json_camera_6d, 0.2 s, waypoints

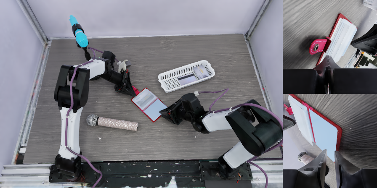R 102 87 1024, -50 -14 86, 48 78 41, 13. L -37 -4 1078, 80 38 46, 59 -35 -73, 0. Camera 960, -2 -49 -87
{"right": {"position": [0.102, 0.087, 1.024], "rotation": [0.725, -0.611, 0.319, 0.476, 0.779, 0.409], "gripper": 0.013}, "left": {"position": [-0.037, -0.004, 1.078], "rotation": [0.116, -0.859, 0.499, 0.588, -0.346, -0.731], "gripper": 0.000}}

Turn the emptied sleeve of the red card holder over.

{"right": {"position": [0.105, 0.093, 1.027], "rotation": [0.727, -0.607, 0.321, 0.480, 0.783, 0.395], "gripper": 0.013}, "left": {"position": [-0.038, -0.002, 1.081], "rotation": [0.109, -0.853, 0.510, 0.592, -0.357, -0.723], "gripper": 0.000}}
